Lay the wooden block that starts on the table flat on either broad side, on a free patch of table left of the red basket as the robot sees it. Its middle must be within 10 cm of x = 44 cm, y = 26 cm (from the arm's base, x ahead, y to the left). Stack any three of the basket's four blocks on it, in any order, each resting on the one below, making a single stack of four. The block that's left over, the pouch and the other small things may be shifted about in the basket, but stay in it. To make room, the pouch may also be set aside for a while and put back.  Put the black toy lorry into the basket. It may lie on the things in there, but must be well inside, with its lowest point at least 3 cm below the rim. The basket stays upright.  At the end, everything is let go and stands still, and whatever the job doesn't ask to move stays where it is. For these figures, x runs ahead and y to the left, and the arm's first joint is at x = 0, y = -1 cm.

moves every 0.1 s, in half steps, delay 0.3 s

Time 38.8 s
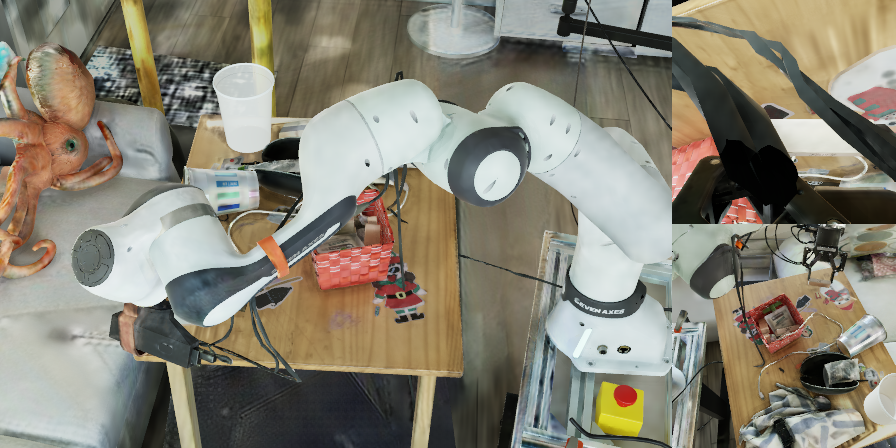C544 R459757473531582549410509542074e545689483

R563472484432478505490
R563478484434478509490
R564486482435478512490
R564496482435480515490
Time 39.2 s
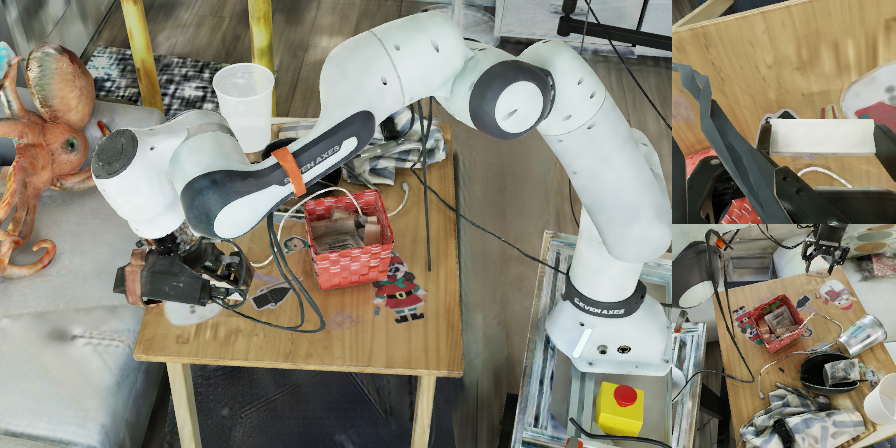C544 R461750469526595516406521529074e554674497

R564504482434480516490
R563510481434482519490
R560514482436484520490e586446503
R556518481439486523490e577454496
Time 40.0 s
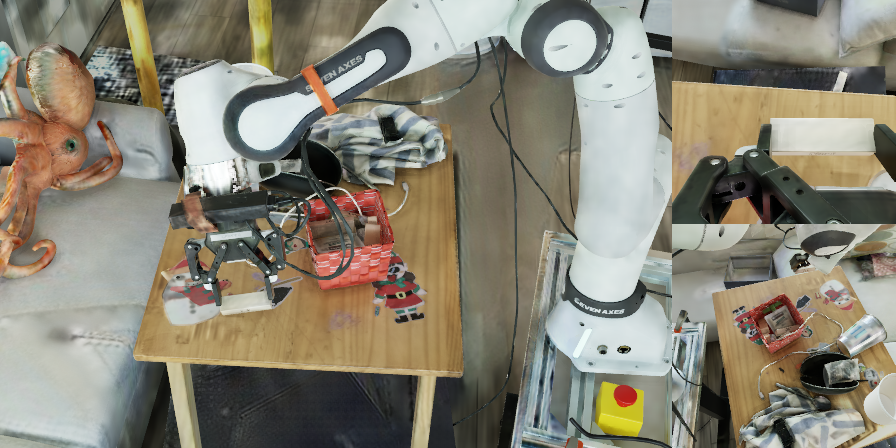C544 R470749459513583447401511493074e574658511

R536552484487498511490
R528550488495500506490
R523544489
R515534493
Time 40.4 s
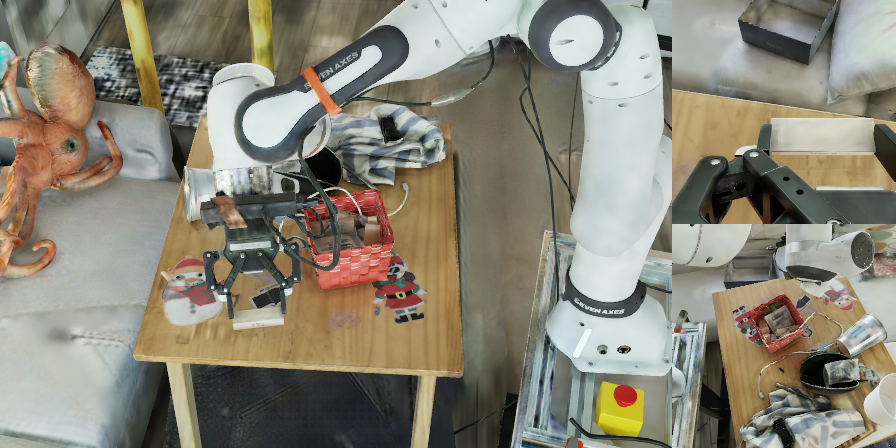C544 R475756457509575434401502489074e577656512

R508530496
R505522496
R504518495
R504512495
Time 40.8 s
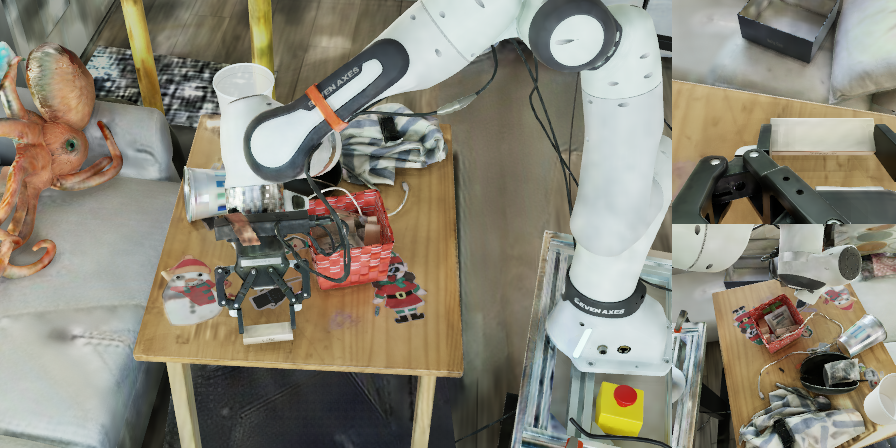C544 R477762456508575434401501488074e577656512

R504508495
R504506495
R504504495
R504502495
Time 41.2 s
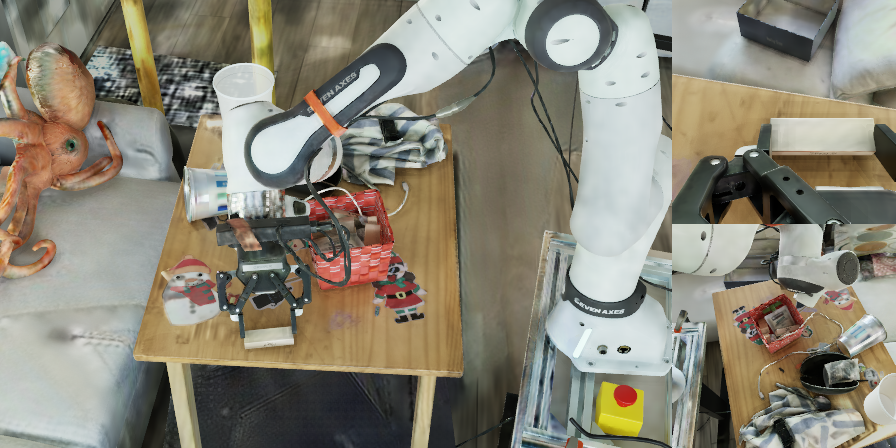C544 R477764456508575434401501489074e576657513

R502500497
R502500497
hold
hold
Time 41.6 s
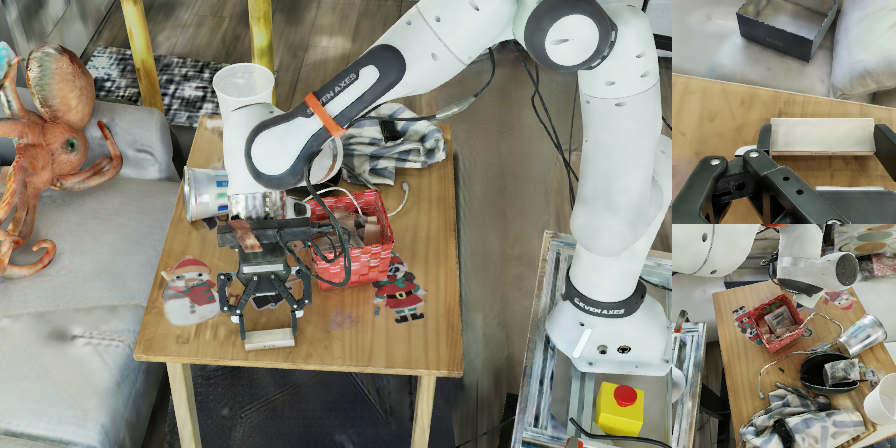C544 R477765456508575434401500489074e576657513

hold
hold
hold
hold
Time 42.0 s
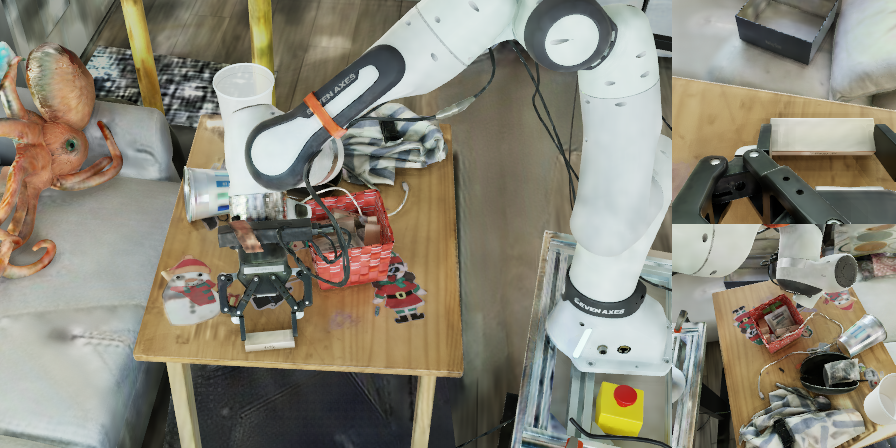C544 R477765456507574433401500489074e576657513

R500498500500500500514
R500498500500500500513
R502498501500500500513
R500498503500500500507
hold
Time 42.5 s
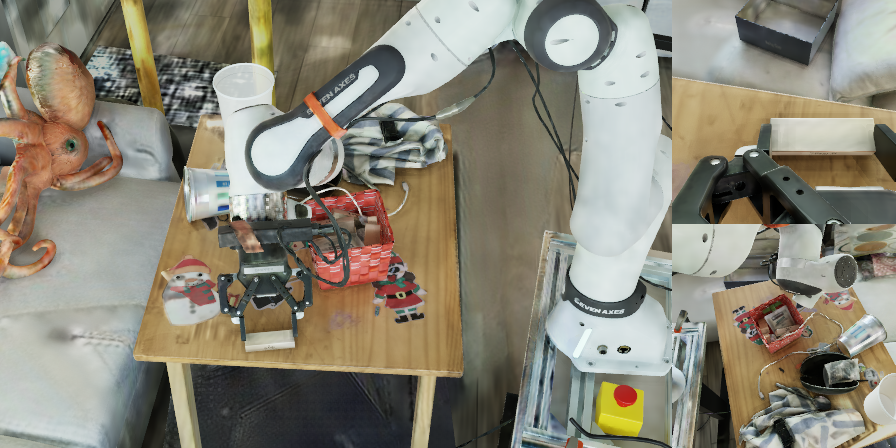C544 R477765455507574433401500489078e576657513

hold
hold
hold
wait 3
R502492501
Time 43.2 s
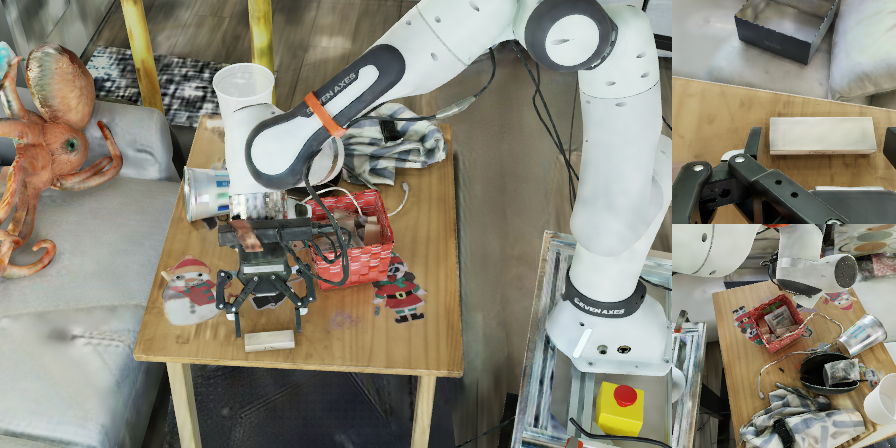C544 R477765456507574433401500490087e576657513

R502484504
R507460515503500500500
R512438524507498500500
R530408544517498500500
R544388559526498502500
R564378578539498504500
R584380593549498504500
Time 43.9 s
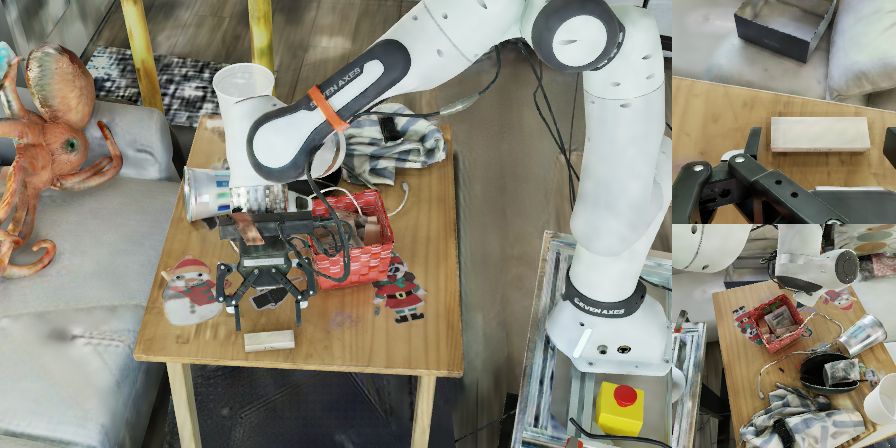C544 R478760457506575434401499489087e579655510

R604406609558498502460
R615430620560498502460
R624464636560498502460
R627490646559500501460
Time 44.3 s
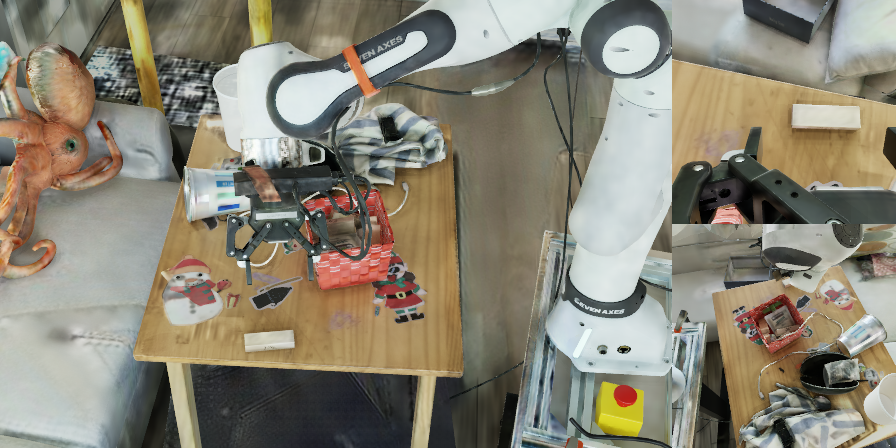C544 R485740468504586448401496485084e597648499

R620506641553498501460
R612514632549496501469
R589516606538496498479
R569514582531498498488
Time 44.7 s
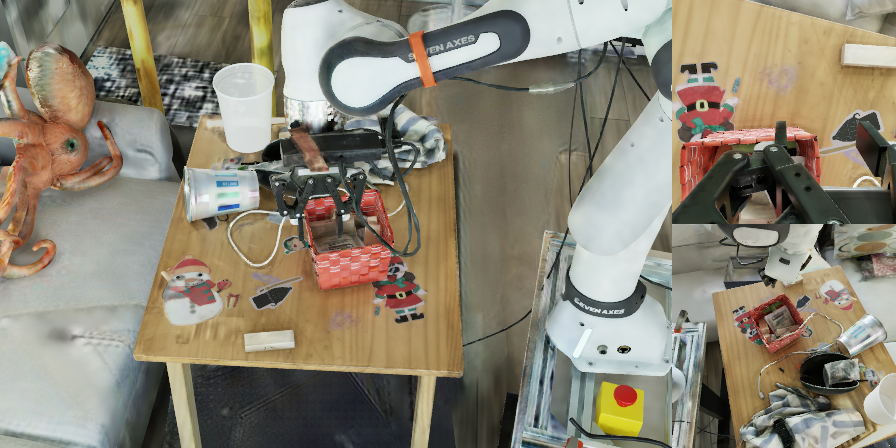C544 R499733483501595470401496483050e613647486

R542514555520498497500
R524512539515498496500e509504491
R509512531511498495500
R501512526508498496500
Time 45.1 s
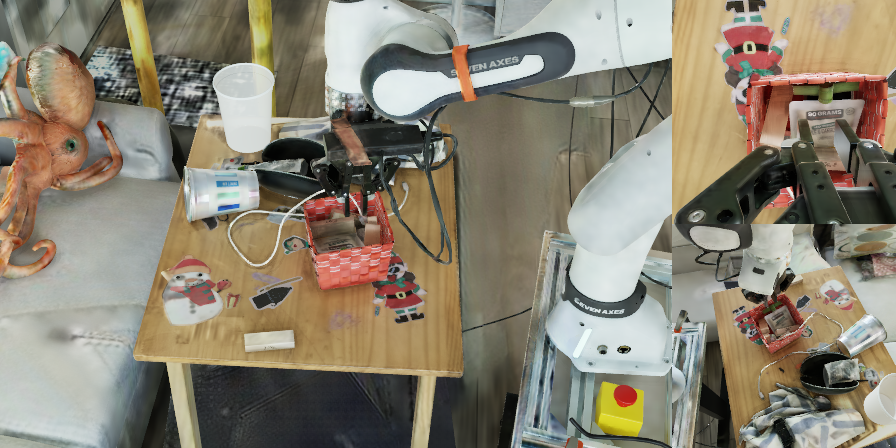C544 R511734495500599486402497482024e625649477

R499512519506498495500
R498510516506498495500
R496510512505498496500
R494508508
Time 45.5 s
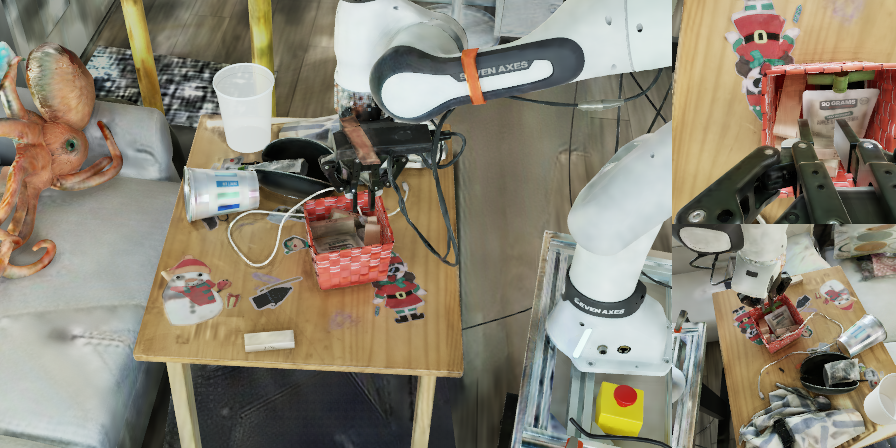C544 R513734498500599488402498482024e628650476

R493506503
R493502500
R492500497
R494496498
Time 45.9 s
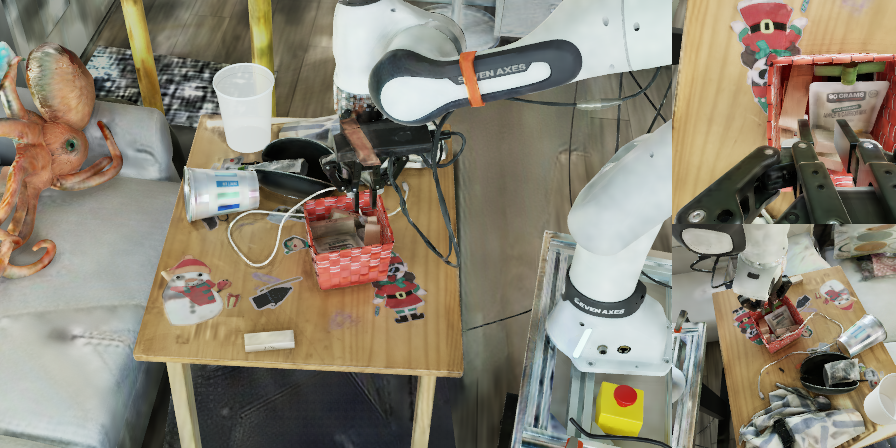C544 R514735500501600491402500481024e627650476

R495494496
R497494498
R498496499
hold
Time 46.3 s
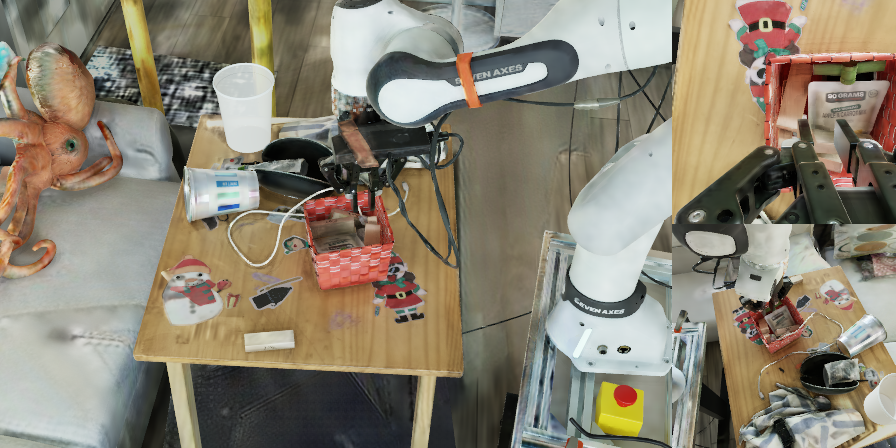C544 R513736500502600491402500481024e626649477

hold
hold
R517506497502500501500
R532512493505500504500
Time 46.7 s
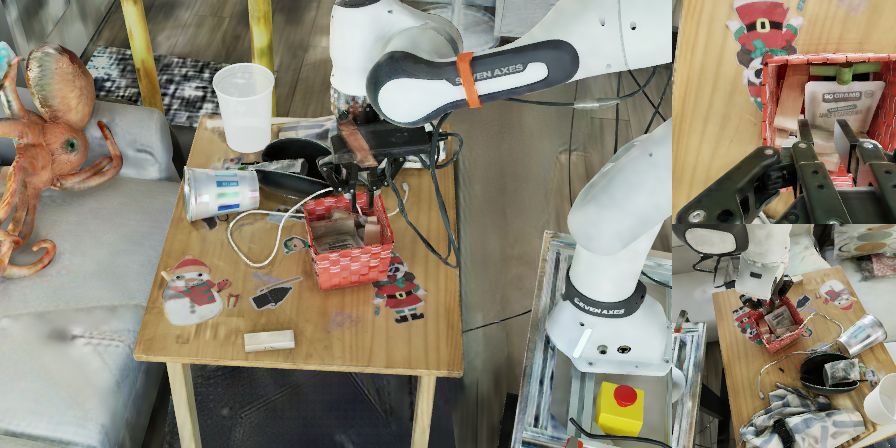C544 R512735499501600491402499481024e626649477

R562530486510500507500
R588548480515500513500
R587566482514500515500
R576578483511502515500
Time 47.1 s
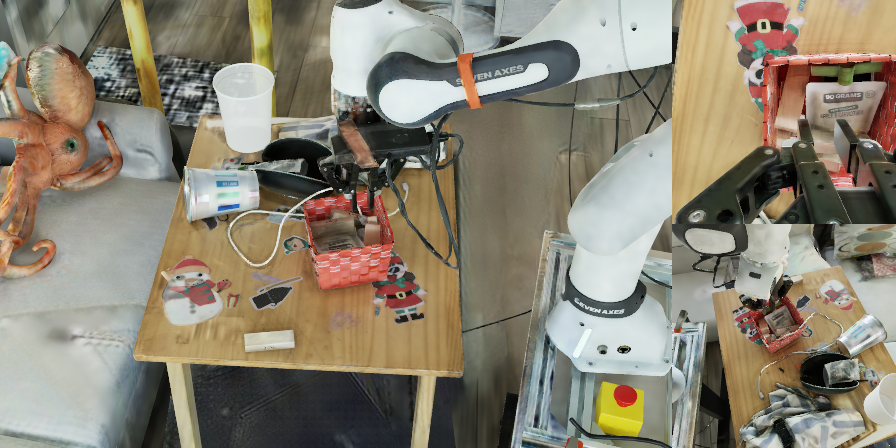C544 R514736499502600492402500481024e629650475

R554578494508502513500
R534576500503504510500
R520564502500504507500
R510554503497502508500
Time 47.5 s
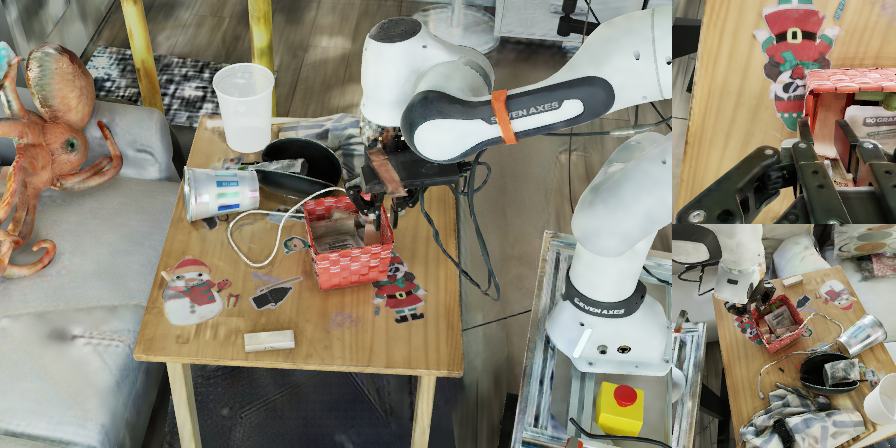C544 R523744496499600498402498480024e637654471

R504544501495502506500
R502540501496500505500
R499538502495500504500
R499536504495500504500
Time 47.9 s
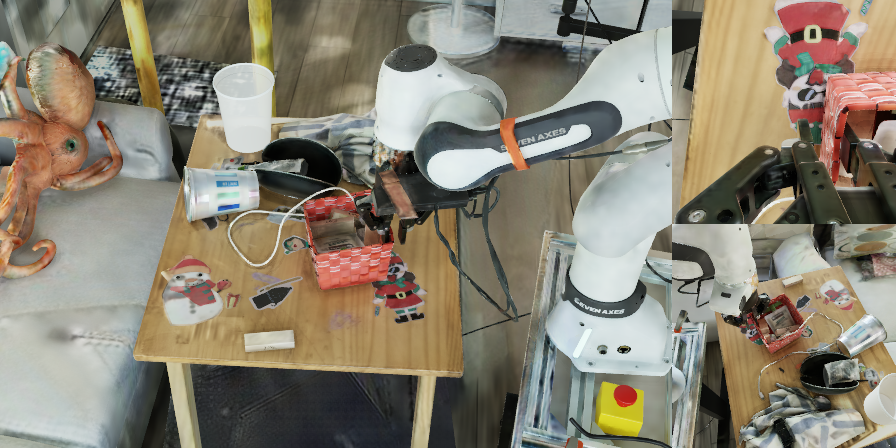C544 R526752497497600501402497481024e640655469

R499532504495500504500
R499528504495500504500
R500518503
R500508503
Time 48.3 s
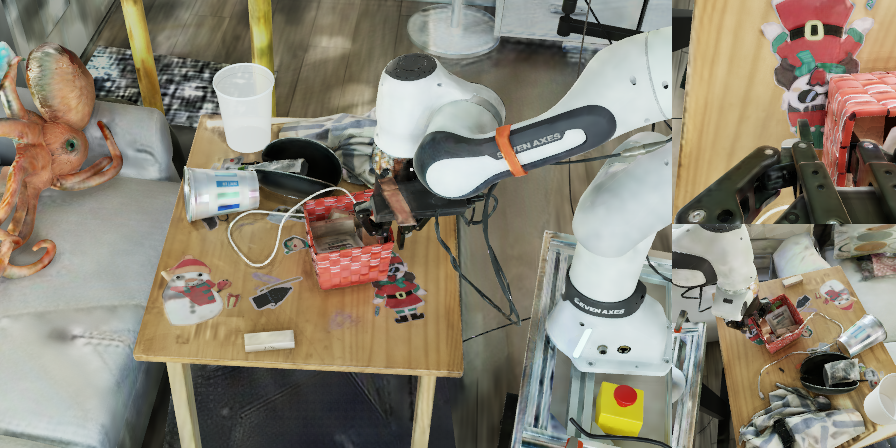C544 R525756498496600501402496481023e639655470

R500486503
R499466502
R499436502
R502410504
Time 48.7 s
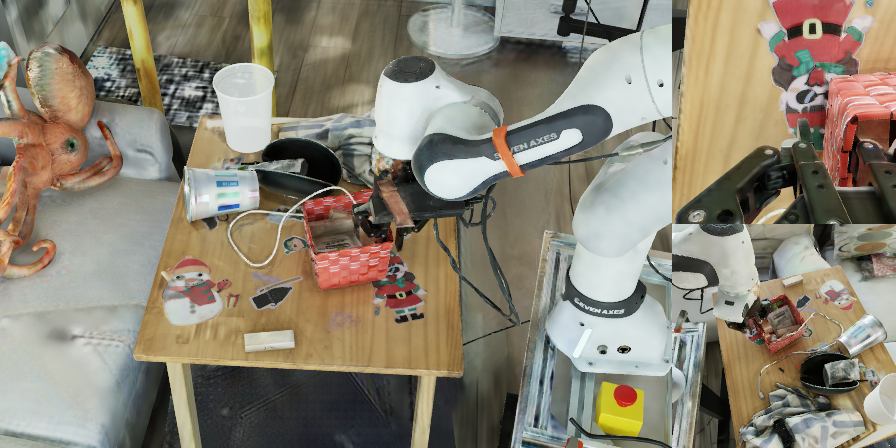C544 R525757498496600500402496481023e638654470

R497406508507502497509
R490412510519506494509
R473442510538512488506
R458470507552518486500
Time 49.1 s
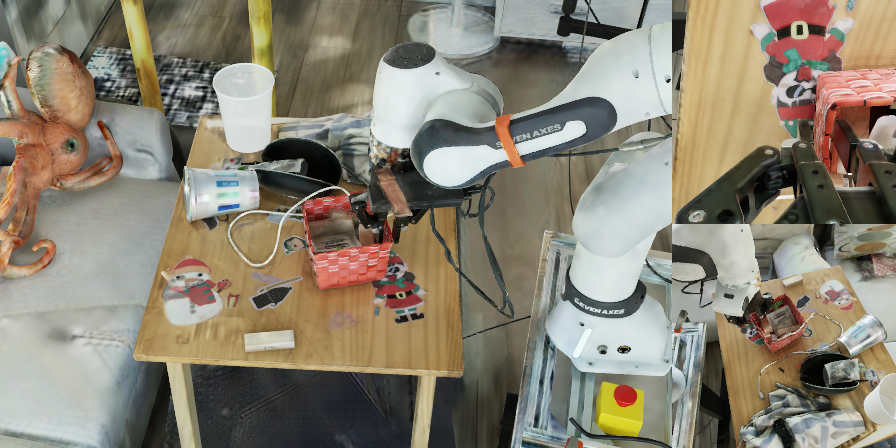C544 R523750498495600500402495481025e639655469

R458492504549518486500
R462502502539516486500
R478502506521512488500
R490498510509508491500
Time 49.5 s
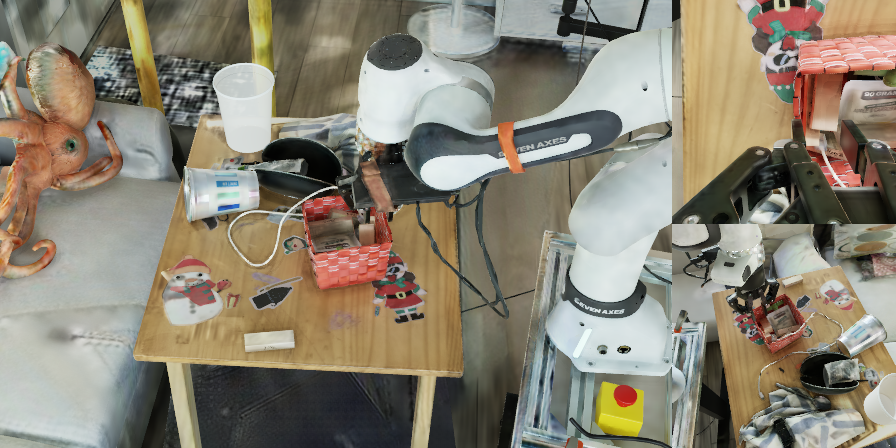C544 R518741499498598520401500486033e636656465

R500496510500504493500
R504496508499504494500
R508498506499502494500
R509498504
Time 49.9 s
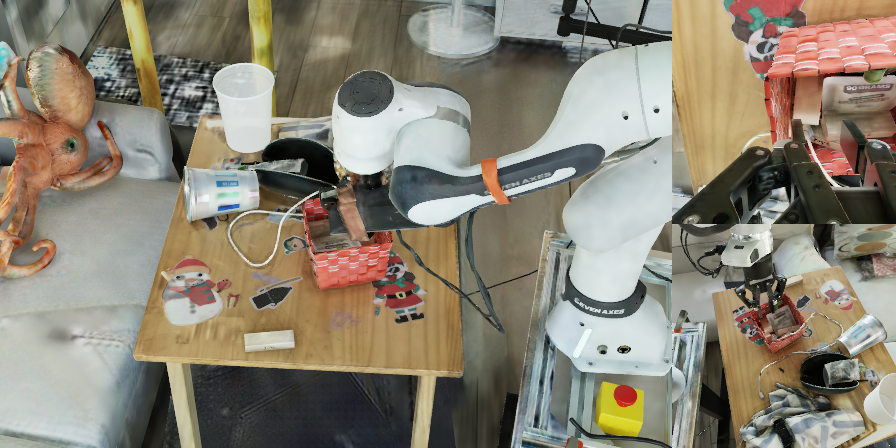C544 R514741499502594533401505491033e629656462

R508498503
R505498504
hold
hold
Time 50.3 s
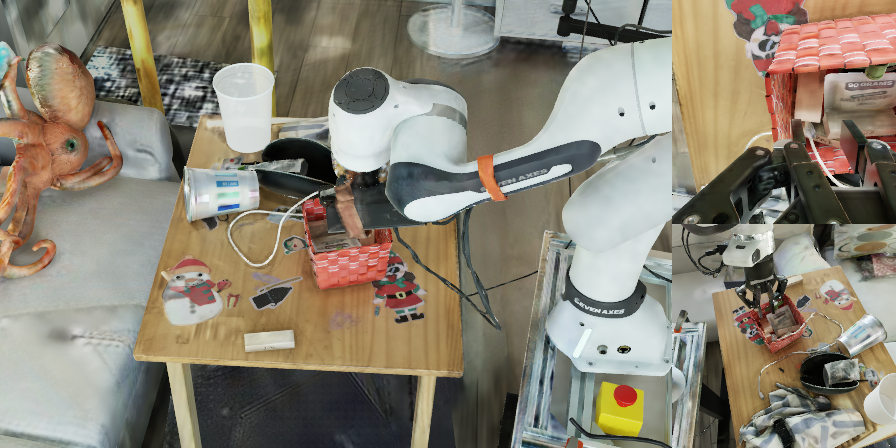C544 R514741499503594533400506492033e628655463

hold
hold
hold
R500508503500502500500
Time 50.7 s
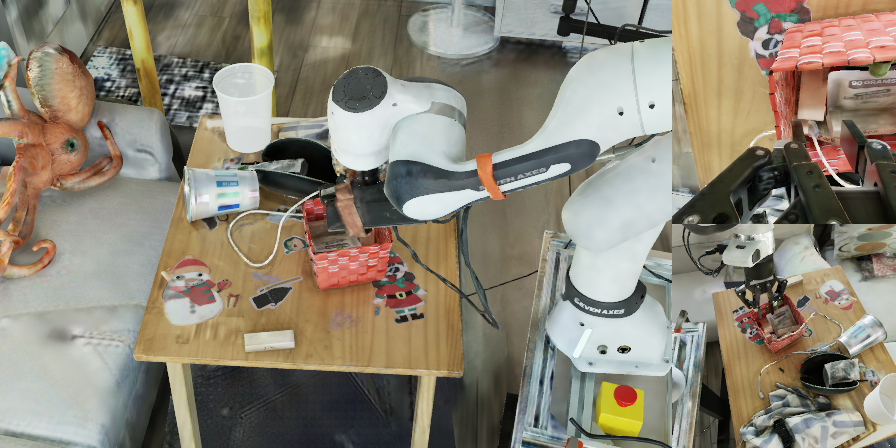C544 R514741499504594533400507493033e628655462

R503516507
R505534514500508503500
R506552519500514503500
R505560521501514506500
R499562519503512507500
R497552515501510508500
R495544511501506508500
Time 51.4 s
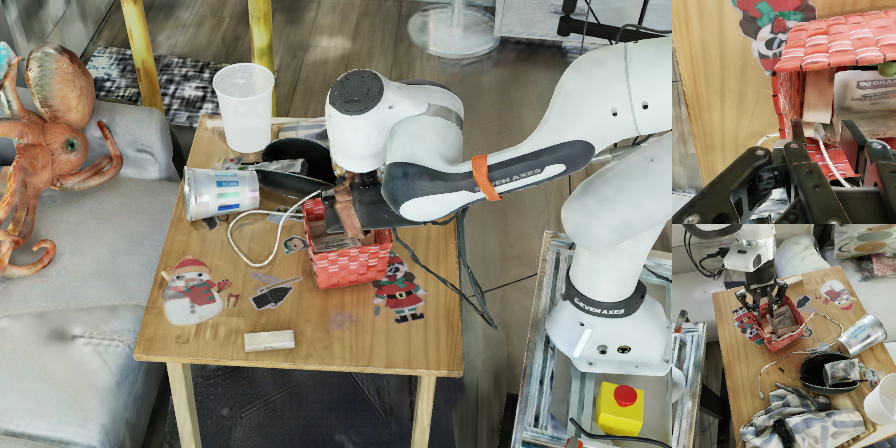C544 R516745502507594533400509497033e626655463

R494534508500504507500
R495530506500504507500
R496522505501504506500
R496518502503504507500
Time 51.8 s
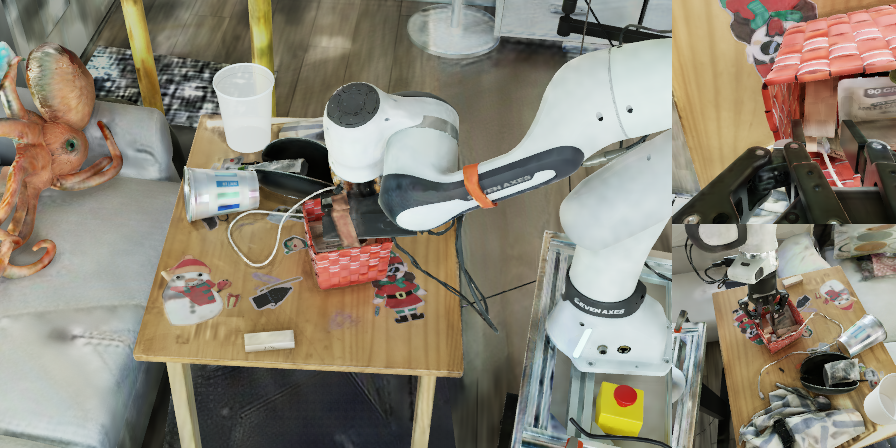C544 R515750503508594533400508499033e624655463

R496516502503504507500
R496514502503504507500
R496514505501504508500
R498512503501502506500
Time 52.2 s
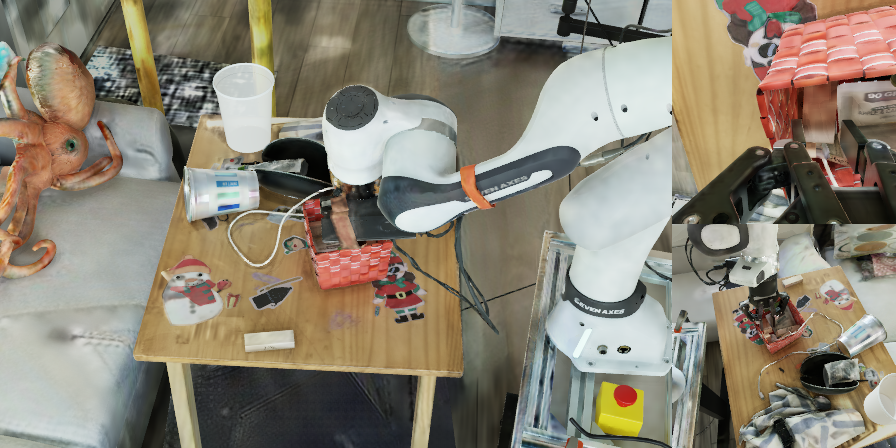C544 R515751503508594532400509499033e623654463

R500508503
hold
hold
hold
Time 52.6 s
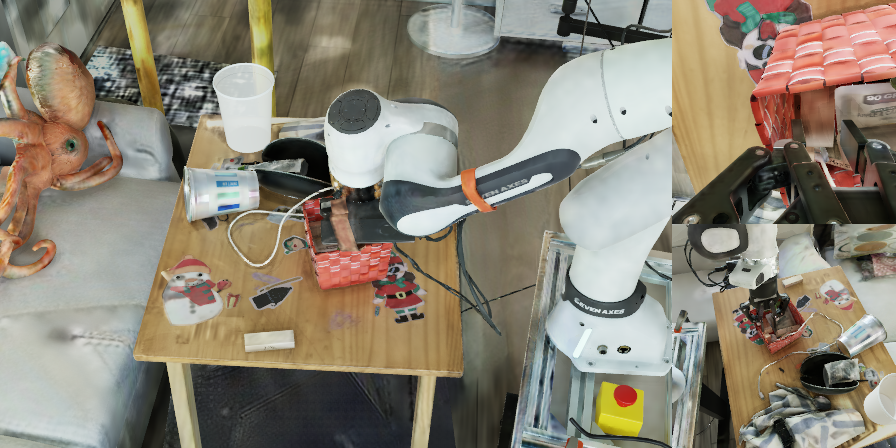C544 R515753504506594533400507500033e623654463

R501498496
R501498496
R501498496
R501498496
R502498497
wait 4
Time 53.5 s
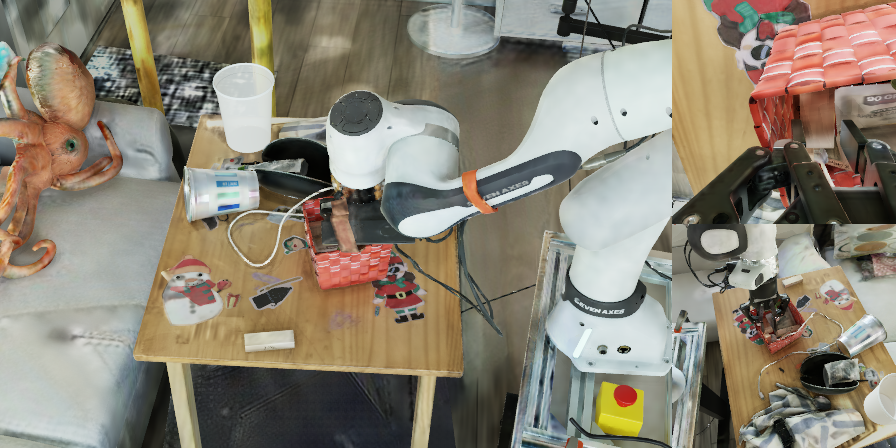C544 R515753504505594533400506500033e624654463

R502500501500500500467
R500500500500500500467
R500500500500500500471
R500500500500500500475
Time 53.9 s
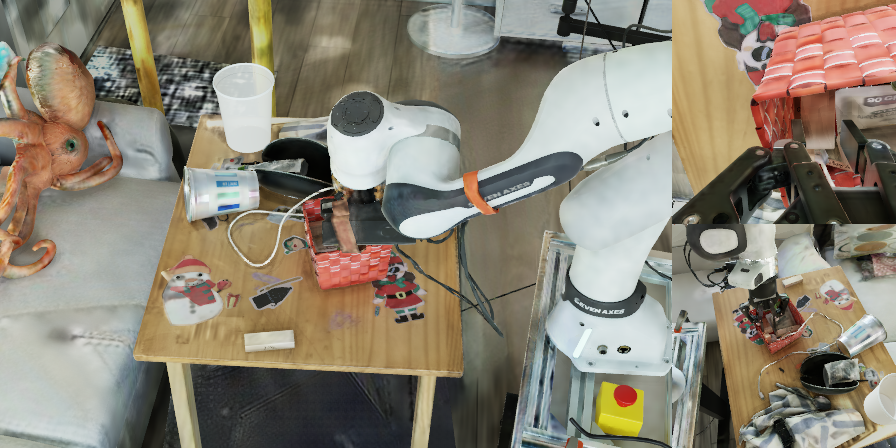C544 R515753504505594533400506500031e624655463

R500500500500500500476
R500500500500500500476
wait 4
R500498503
R499494504
R499486512
R500476517
R500458520496500499490
R500442520491498499490
R499424512475498497490
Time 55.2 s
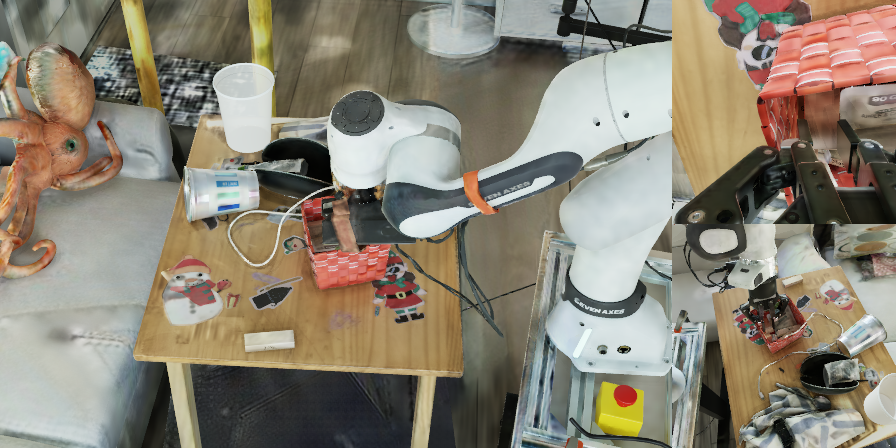C544 R515753504505594533400505501024e624655463

R499412502461496496490
R487416483451486492490
R477424471448474490490
R459448448456452486490
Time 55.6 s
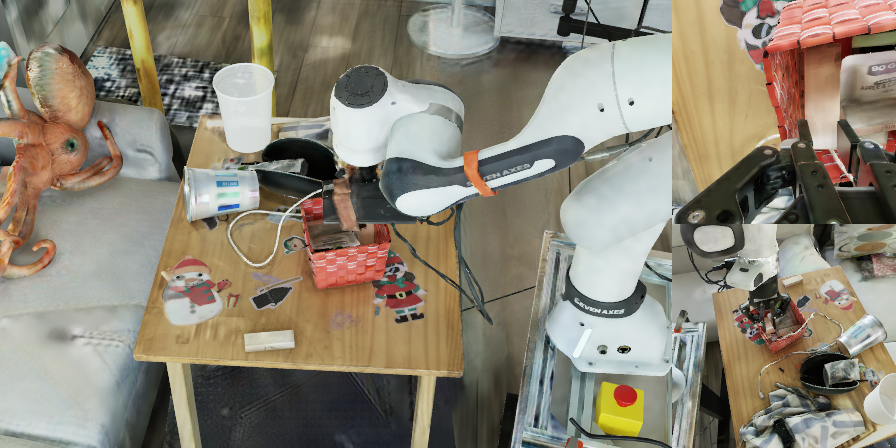C544 R515746507504596528400504502024e626654464

R444468430466436483490
R432486416477422481490
R424494411482414480490
R420498413488408479490
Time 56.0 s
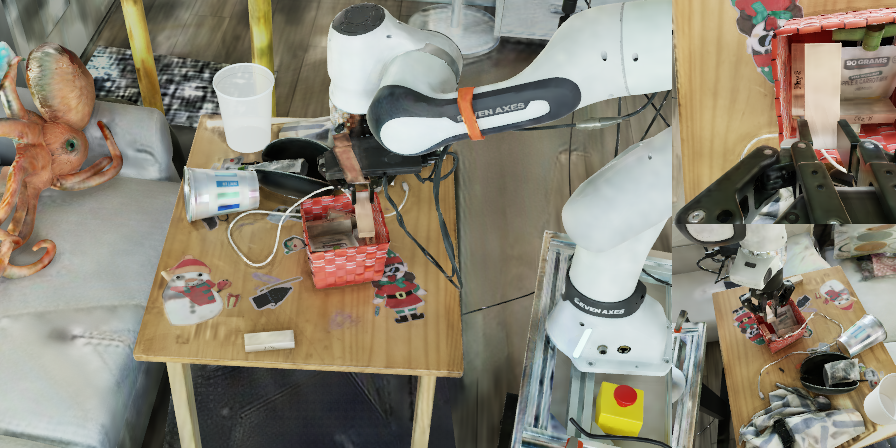C544 R512736504503600509401504487024e625652470

R417500417491406479490
R411508418491406479490
R407516418491406479490
R400532413488408479490
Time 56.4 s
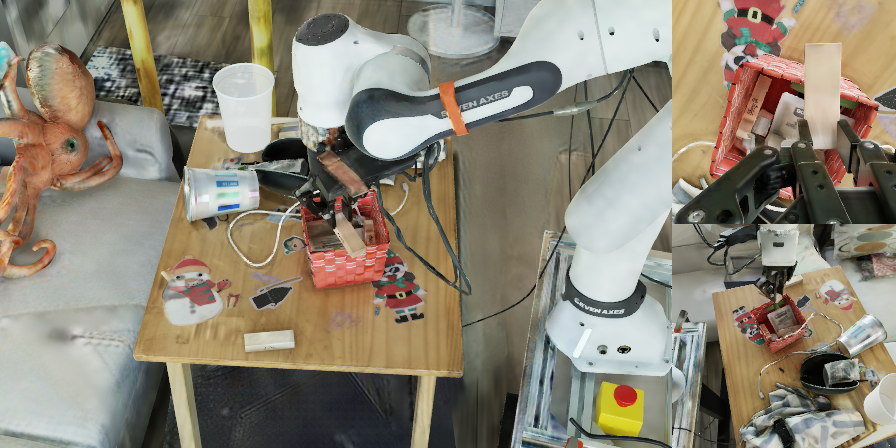C544 R501736488507600504419508442024e614648482

R395546409486408478490
R392558407484410478490
R387564406482410477490
R395570419482422477490
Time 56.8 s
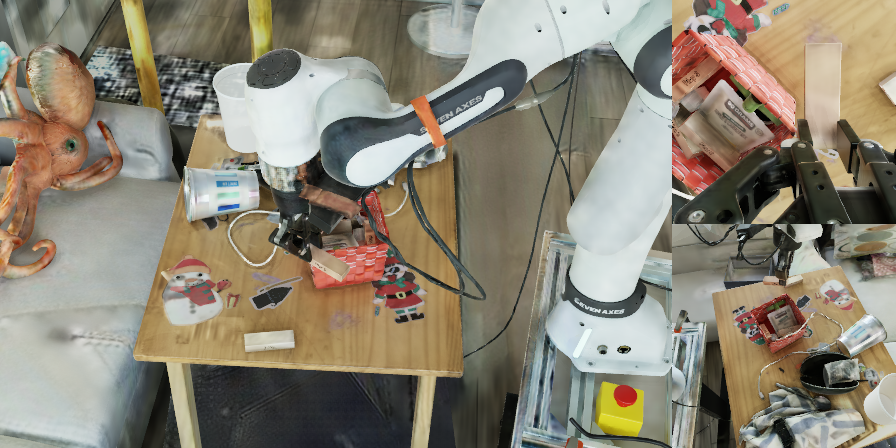C544 R490739473511599508455512412024e596649494

R404572431485434479490
R424568458488454482490
R442560481492468487490
R459544502497482490490e440548504
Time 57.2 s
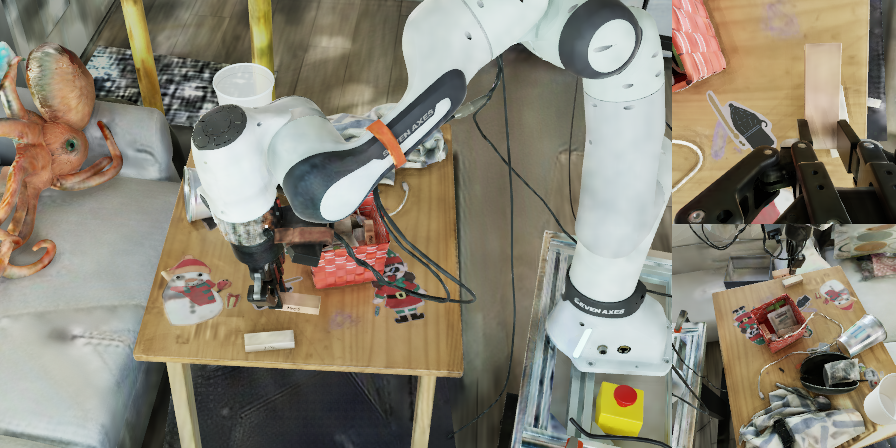C544 R480748460515599507492509401024e577656504

R471528516501490496490
R476510522504494498490
R480500520506496499490
R480496520
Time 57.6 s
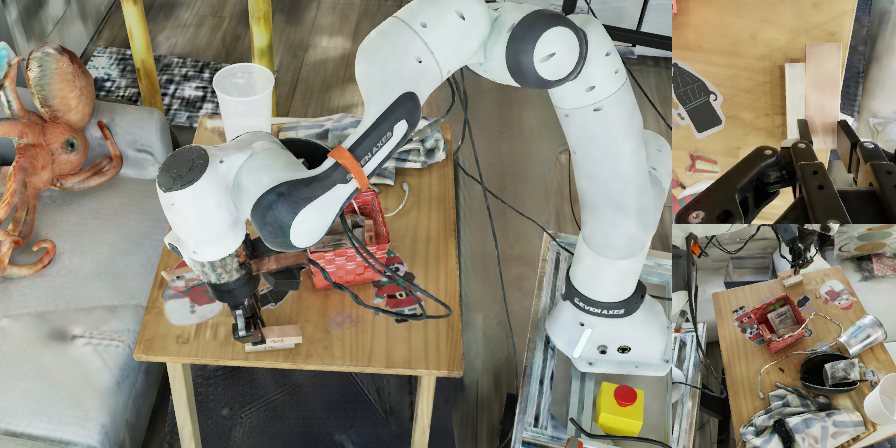C544 R474758453520598504508502400024e563665507

R482496522
R484498525
R484500525
R486500522
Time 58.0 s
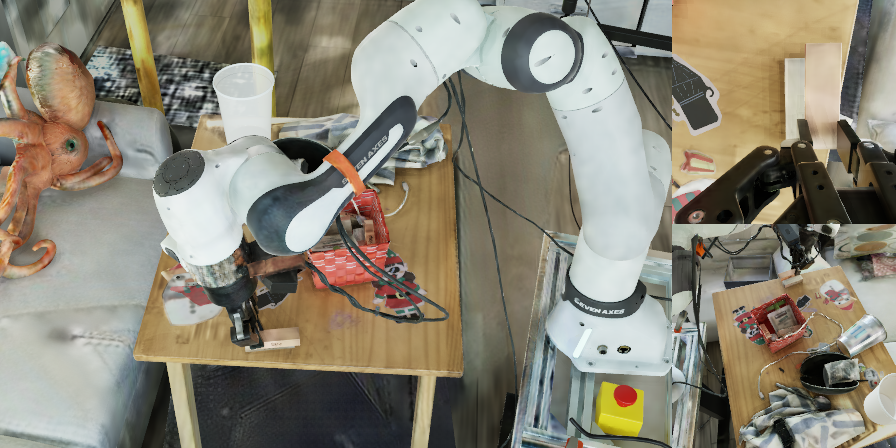C544 R473758453521598504509502400024e562666506

R491502513
R495502504
hold
hold
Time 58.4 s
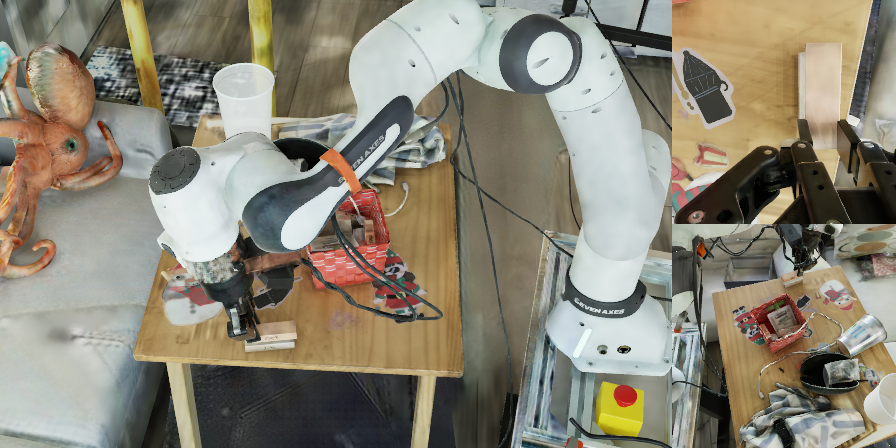C544 R472758456521598506510504401024e561667506

hold
hold
hold
hold
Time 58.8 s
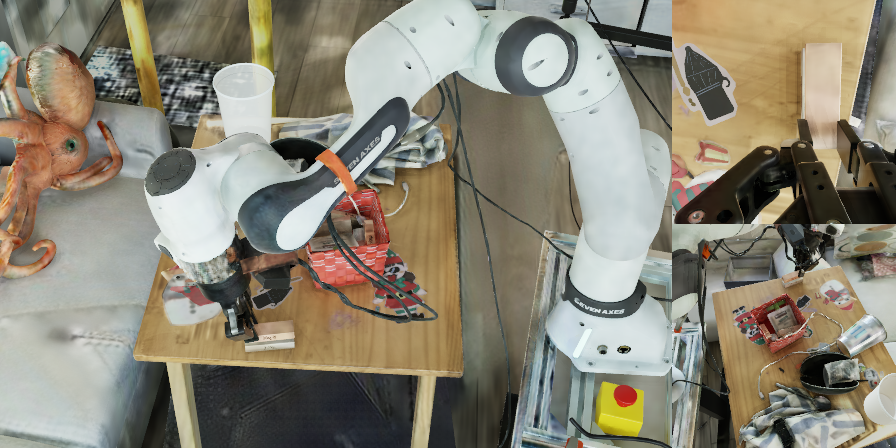C544 R471759456521597507510504401024e560667506

R500502503503502502490
R499504504506502502490
R500508503510504503490
R502514501510504503490
R502512497509504501490
R502512497504504501490
R501510498
